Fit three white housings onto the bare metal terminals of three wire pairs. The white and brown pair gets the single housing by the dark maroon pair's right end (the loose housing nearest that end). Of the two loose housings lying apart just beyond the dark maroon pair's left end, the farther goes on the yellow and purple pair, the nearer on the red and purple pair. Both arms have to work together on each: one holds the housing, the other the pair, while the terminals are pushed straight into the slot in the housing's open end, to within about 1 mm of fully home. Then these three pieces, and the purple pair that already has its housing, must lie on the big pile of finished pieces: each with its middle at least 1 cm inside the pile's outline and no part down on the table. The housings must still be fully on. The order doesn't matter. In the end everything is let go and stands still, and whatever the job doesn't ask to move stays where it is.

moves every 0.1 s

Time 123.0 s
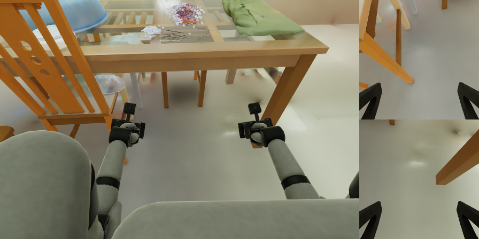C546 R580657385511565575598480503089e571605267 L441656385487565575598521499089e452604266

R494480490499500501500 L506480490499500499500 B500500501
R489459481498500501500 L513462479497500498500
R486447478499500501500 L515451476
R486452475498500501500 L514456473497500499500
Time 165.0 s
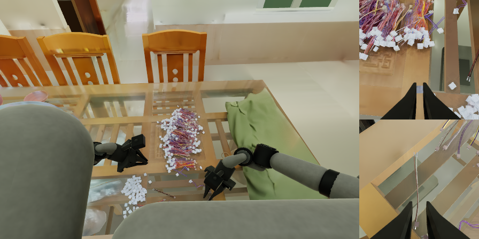C546 R522658304454571447425500566016e599581271 L468649335570571511515500401007e413558262

R496506494
R495504495
R496505497
R498507498e496500504
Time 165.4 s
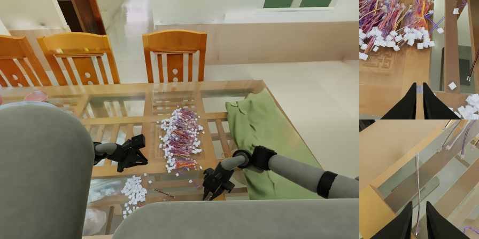C546 R522660302454571447425500566016e598581271 L468649335570571511515500401007e413558262

R498507498e496500504
R498505499
R498502502
R498501502
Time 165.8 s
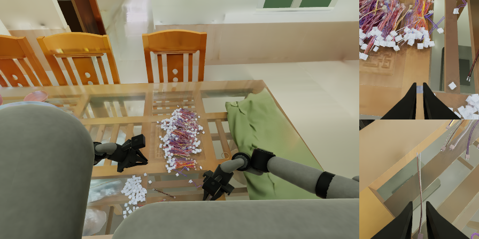C546 R521661301454570446424501565015e598581271 L468649335570571511515500401007e413558262

R498501501
R498501501
R498501501
R499501501
R498501501
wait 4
R500500501
R500499501
R500499501500500500494
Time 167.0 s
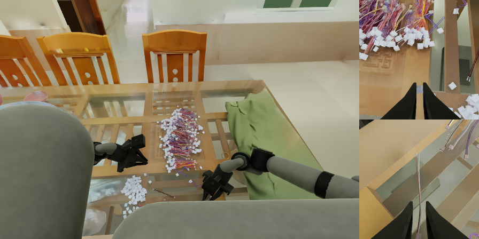C546 R521661301454571446424500565014e598582271 L468649335570571511515500401007e413558262

R500499500500500500494
R500499500500500500492
R500500500500500500494
R500500500500500500495
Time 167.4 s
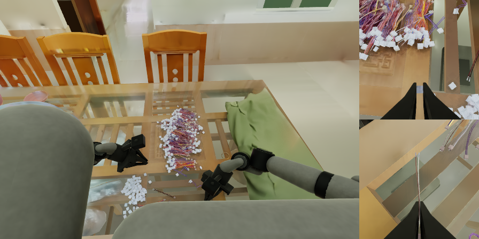C546 R521661301454571446424500565001e598581271 L468649335570571511515500401007e413558262

hold
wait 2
R498485505500502500504
R496470509500505500500
R497472507500504501500
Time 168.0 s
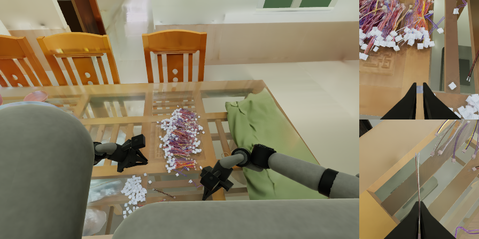C546 R520657303452571448426501568001e599580271 L468649335570571511515500401007e413558262

R494485517500508500500
R488495524499514499500
R487494520499512501500
R484492524500513502500
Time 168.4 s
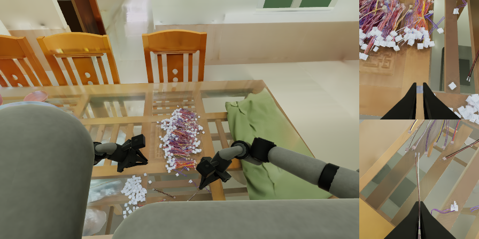C546 R517653313446572457438501579001e599579273 L468649335570571511515500401007e413558262

R482492528500515501500
R484492523500512501500
R483491522500512502500
R482491528499515502500
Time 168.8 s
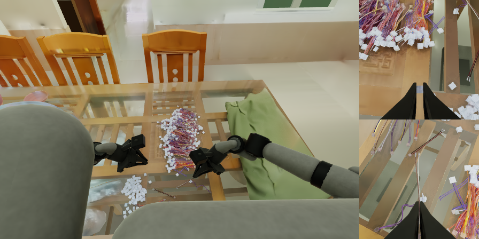C546 R512652323439572468455501589001e597581274 L468649335570571511515500401007e413558262

R484491523500512502500
R483492521500511502500 L505499501
R485494523499513501500 L509499501
R484492523500512502500 L511498502
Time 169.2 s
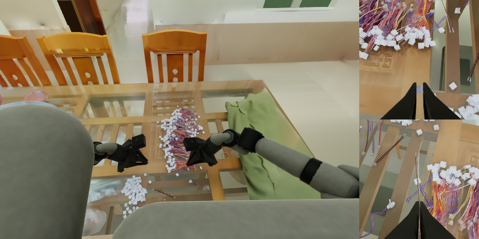C546 R506649334433572480472500596001e593583276 L469649335569571511516500401007e413558262

R489494511500506502500 L508499501
R489497505499504501500 L508499500
R487499504498505501500 L508499500
R485498504499504501500 L508499500
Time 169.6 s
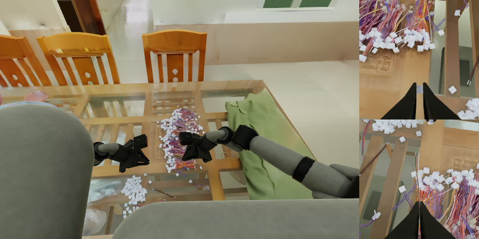C546 R502648338431571486479500598001e590585277 L470649335569571511517499401007e413558263

R487498502499503501500 L507499500
R490499502 L507499500
R491500501500502500500 L507500500
R492500501 L507499500
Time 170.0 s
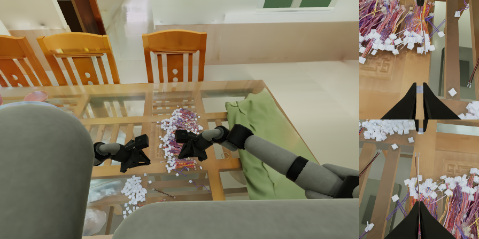C546 R499648339431571488483500598001e588586277 L471649335569571511517499401007e413559263

R492499501500502500500 L506499500
R491499501 L506499500
R494500499 L505499500
R497500497 L505498500
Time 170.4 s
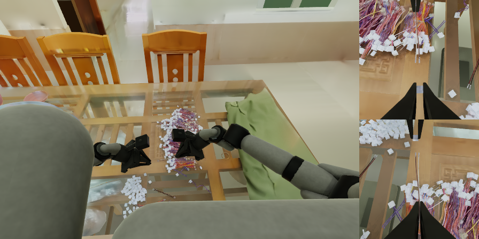C546 R496648340430571489484500599001e586587278 L472649335569571511517499401007e413559263

R499500498 L505498501
R500500498 L504499501
R500500498 L503499501
R500500498
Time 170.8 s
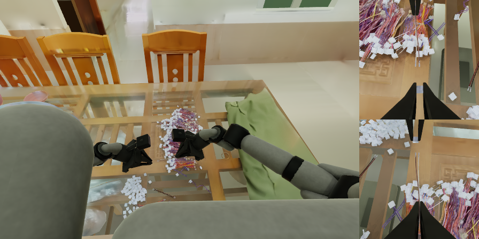C546 R496648340430571489484500599001e586587278 L473649335570571511516500401007e414559263

R499500498
hold
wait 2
L503498500
L505496502
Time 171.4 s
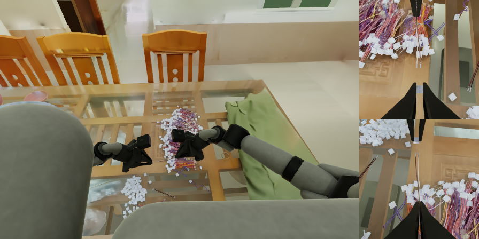C546 R496648340430571489484500599001e586587278 L473649335569571511516499401007e414559263

L506496502
L507497503
L507499501
L508499501
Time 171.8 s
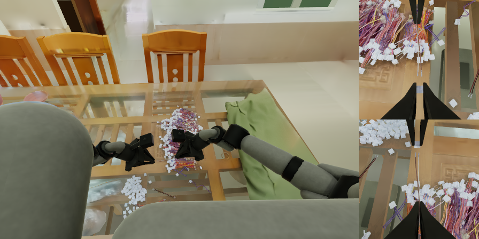C546 R496648340430571489484500599001e586587278 L475649335570571511516499401007e414559264

L506498501
L503498502
L501499501
hold
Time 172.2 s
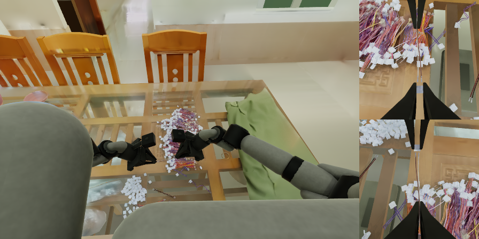C546 R496648340430571489484500599001e586587278 L477648336570571511516500401007e414560264

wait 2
L501499500
L502499500
L503499500
L504499500
L504499501
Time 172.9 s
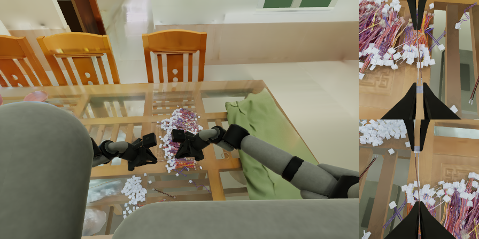C546 R496648340430571489484500599001e586587278 L478648336570571511516500401007e414560264

L503499501
L502499501
L502499501
L502499500
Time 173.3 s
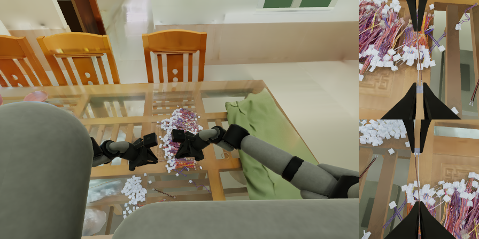C546 R496648340430571489484500599001e586587278 L478649336569571511516500401007e415560264

L502498500
L502498500
L502498500
L502498500
L502498500
L502498500
L502499500
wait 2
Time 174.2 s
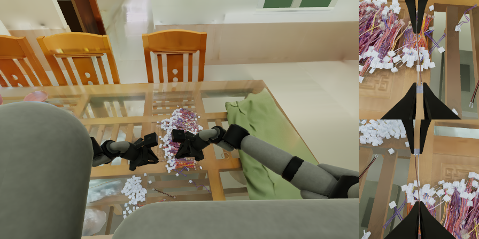C546 R496648340431571489484500599001e586587278 L479648336570571511516500401007e415560264

hold
L501500501
L502500501
L502500501
L503500501
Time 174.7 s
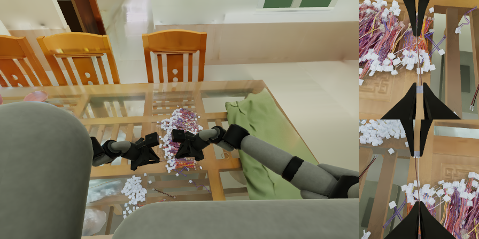C546 R496648340431571489484500599001e586587278 L480648336570571511516500401007e415561265

L504499501
L506499501
L505499500
L504498500
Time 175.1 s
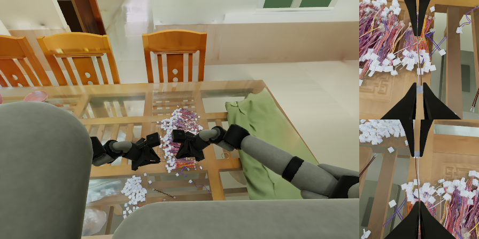C546 R496649340431571489485500599001e586587278 L480649336569572511516499401007e415561265

L504497500
L504498500
L504498500
L504498500
L503498500
L503498500
L503498500
L502498500
L502498500
L502498500500500500525
L502498500500500500525
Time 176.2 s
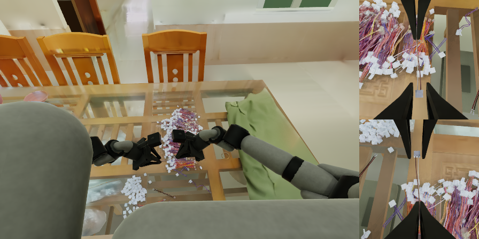C546 R496649340431571489485500599001e586587278 L482648336570571511515500401022e415561265

L499500500500500500517
L491503501
L492503500
L495501500
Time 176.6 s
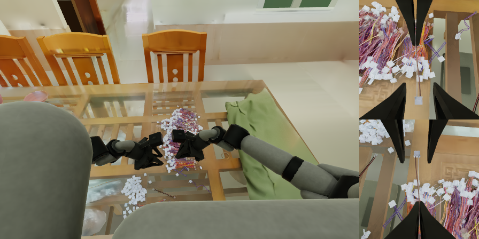C546 R496649340431571489485500599001e586587278 L483648336570570511515500401031e415561265

L497500500
R512497506500504501500 L486501498
R522495511500508501500 L475502496
R522497521500515500500 L472502493500495501500
R515500526499520500500 L478504487499491501500
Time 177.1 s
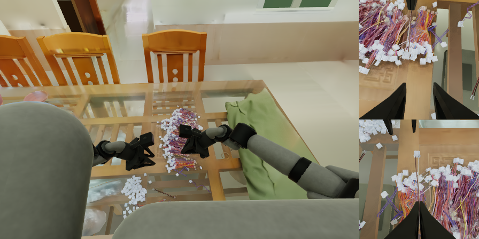C546 R502647345429571499498500600001e588587276 L474648336569571515520501402031e413558263

R506499524499521502500 L488504483499488500500
R502497524500520502500 L493504480499487500500
R503497525500520502500 L493504480499487501500
R503496526500521502500 L491505481499487501500
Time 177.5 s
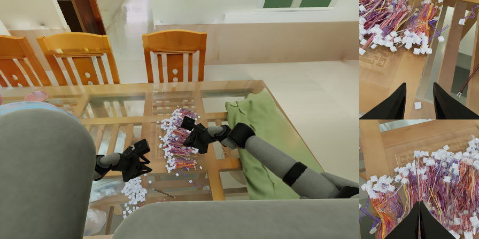C546 R504647355431569520527500596001e585591273 L472649330566570527537502407031e411554258

R504497526500521502500 L492505482499486500494
R503497525501520502500 L493505482499486500494
R504497525501520502500 L494504481499487500495
R504498525500521502500 L493504482499487500500
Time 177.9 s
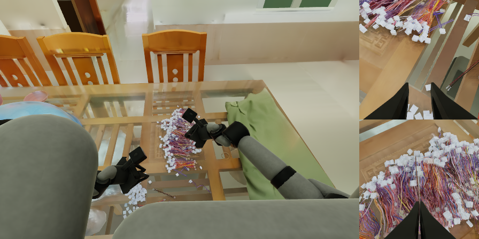C546 R505646366438567540553499585001e578596272 L469650323559571539555501416025e409551255

R503501524500520502500 L494504483499487500500
R503504520500517502500 L496503484499488500500
R503507513499512501500 L498502488500492500500
R504510506499507500500 L501506495500496500500
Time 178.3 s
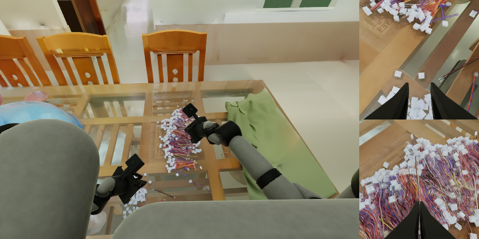C546 R505646373444565552568500573001e570600271 L467652319553571547565501424025e409550253

R504510503 L503508500500498500500
R505511502 L504508502500498500500
R505509502 L506508502
R504507502 L505507503500498500500
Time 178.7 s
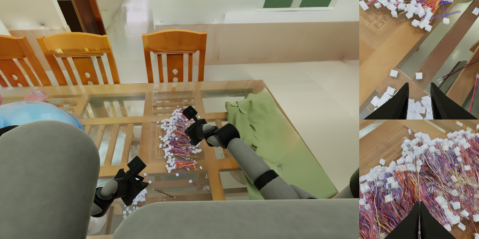C546 R505650373445565552570501572001e568600271 L468655319552571548568500426025e410553253

R504507502 L504507504
R504508502 L504506503
R504507502 L503505503
R504503502 L502503502
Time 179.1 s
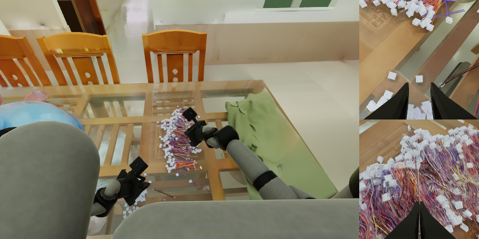C546 R505652373445566552570501572001e568600271 L469657319551571548569500427025e410556253

R504501502
R504501502
R504501502
R504501502
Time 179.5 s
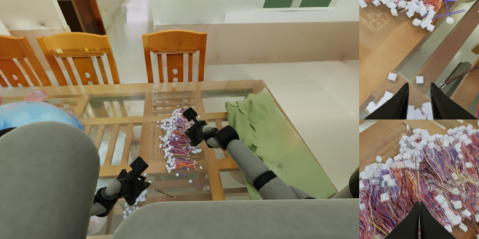C546 R506653373446566553570500572001e568600271 L470657320551571549568501427025e411557253

R503500501
hold
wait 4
L502501502
L504503503500499500500
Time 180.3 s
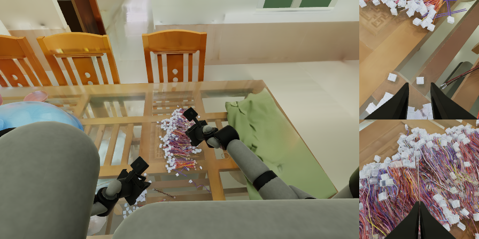C546 R506653374446566553570500571001e568600271 L470658320551571549568501427025e411557253

L505502503
L505502503
L503503504
L502504503
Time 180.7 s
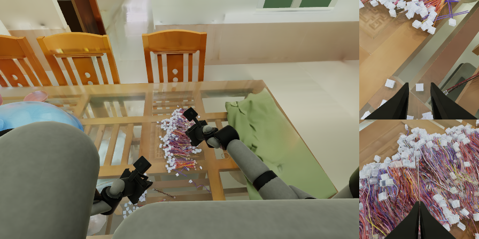C546 R506653374446566553570500571001e568600271 L472659322551571549569501428025e412560254

L501504500
L501503499
L501500500
L501498501
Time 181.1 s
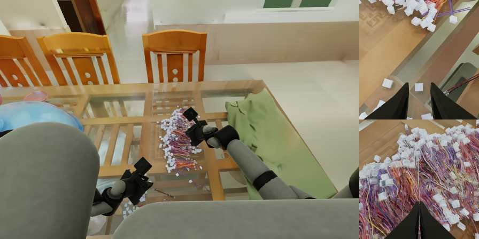C546 R506653374446566553570500571001e568600271 L472661321551571549569501428025e412561254

L500498501
L500498501
L500498501
hold
R500499500500500500514
R500499500500500500513
R500500500500500500509
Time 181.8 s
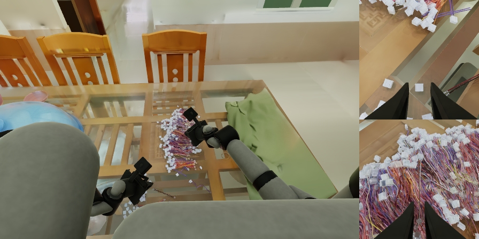C546 R506653374446566553570500571012e568600271 L472661321550571549569501428025e412561254

hold
hold
hold
L501499500500499500494
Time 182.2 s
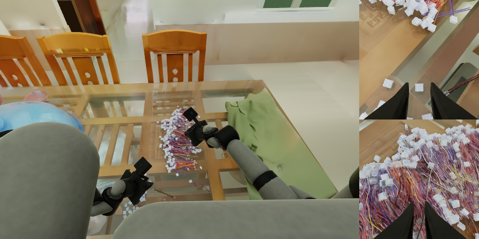C546 R506653374446566553570500571012e568600271 L472661321550571549569501428024e412561254

L500499500500499500494
L500500500500500500488
L500500500500500500489
L500499500500500500492
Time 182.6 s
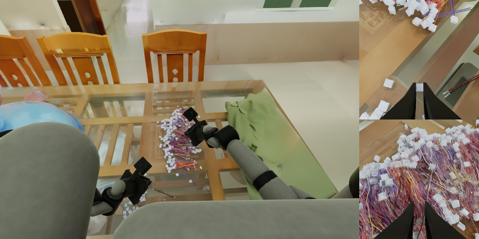C546 R506653374446566553570500571012e568600271 L471661321550571549569501428008e412561254

L500499500500500500495
L500500500500500500495
L500500500500500500495
R504486494 L500499500500500500504
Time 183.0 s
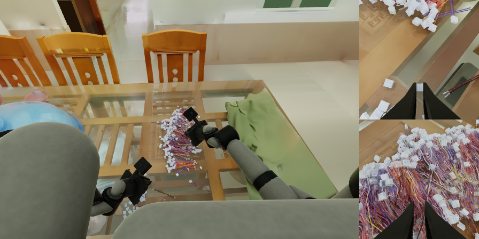C546 R507652373447566553570500571012e568600271 L471661321550571549569501428007e412561254

R507473488500499500500
R505476490
R499489479498491500500
R495494466497485499500
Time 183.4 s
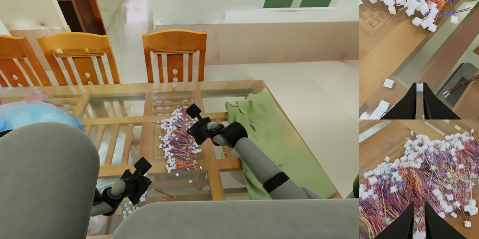C546 R509644368444566550566499576012e574600268 L471661321550571549569501428007e412561254

R497496474498488499500
R496498475498488499500
R492498467498484499500
R490497461498481499500 L501488499
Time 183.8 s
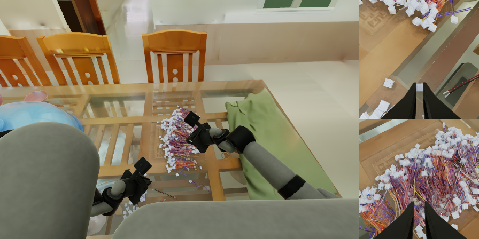C546 R507644356437569537550499587012e583596266 L472660321551571549569501428007e412560254

R490498463498481499500 L500477499
R489499463499481499500 L498478503500506500500
R488500463500481499500 L492485509500510501500
R494500477500488499500 L494492506499508501500
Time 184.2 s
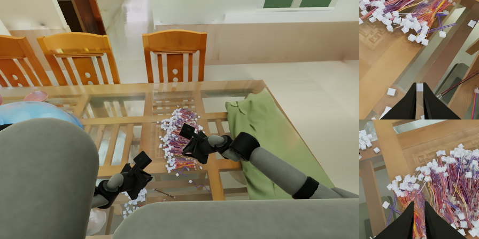C546 R503645342431570519527500596012e590592265 L473653323556570545563499423007e410555255

R493501478499488499500 L494494508500508502500
R488501471500485499500 L495497508500511501500
R489501475500488500500 L494498508500508501500
R490503476500488500500 L496496510501507501500
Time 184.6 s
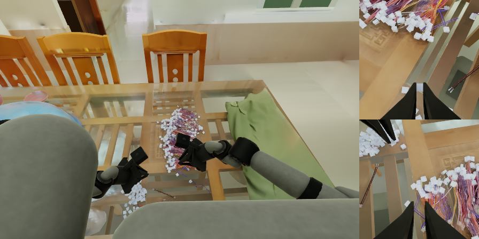C546 R499645333430570509513500599012e592590266 L470652325558572538555500417007e410553256

R487506470500485500500 L500496509501510500500
R487505472499487500500 L499496510501509500500
R489508475499489499500 L499495510501509500500
R487508472500486499500 L501495509500510499500
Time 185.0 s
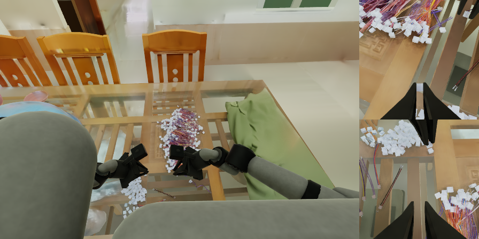C546 R494648322429571496494499600012e593589266 L469651327564572529542499409007e410554258

R487506474499487500500 L500495510501508500500
R486507474499488500500 L499495511501509500500
R484506474500487500500 L500496509500510499500
R484505473499487500500 L499496510501509500500
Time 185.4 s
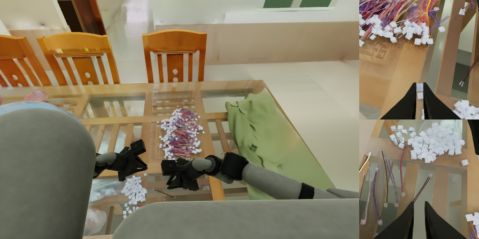C546 R489651312431571485479500598012e591589267 L468650330567572521532499405008e411555259

R486507482499492500500 L500496508501507500500
R489508490500496500500 L501497506501505500500
R489508491500497501500 L500497505501504500500
R490506491500497501500 L501497504500504499500
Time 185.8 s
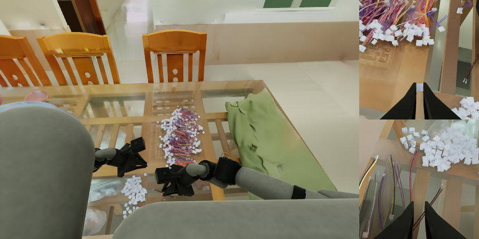C546 R485655307433571480471500596012e588591268 L468650332568571516524499403008e412556261

R491506492 L501497505500504500500
R492504493499498500500 L501498505
R493504494 L501497504501502500500
R493504493500498501500 L500498503500502500500
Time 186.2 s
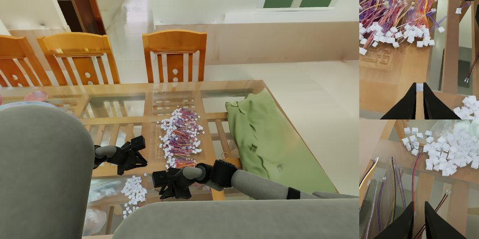C546 R483657306433571479470500595012e586592268 L468649333568571514521499402008e412556261

R493504493 L500498503500503500500
R494503493499498500500 L500498504
R496501496 L501498503
R498499497 L501498501
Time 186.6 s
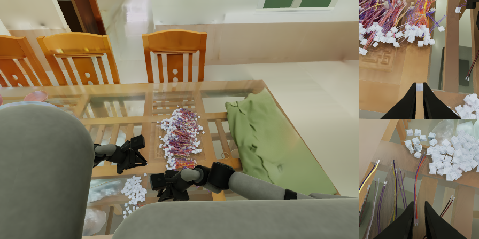C546 R481658305433571478469500595012e585593268 L468649334569571513519499402008e412557262

R499500498 L501498501
R499500498
R499500497
R499500497
R499500498
hold
